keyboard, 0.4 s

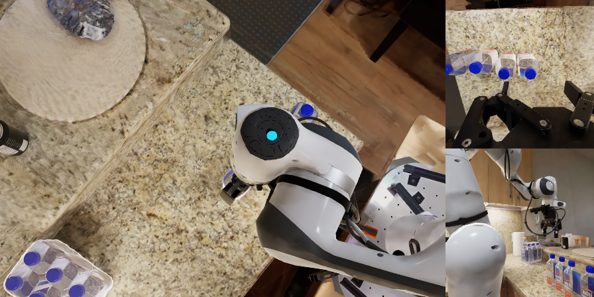R 51 867 122, -1 100 0, -67 -1 -74, 88. Camera 1150, 0 98 20, 100 0 0

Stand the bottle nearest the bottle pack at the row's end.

esc
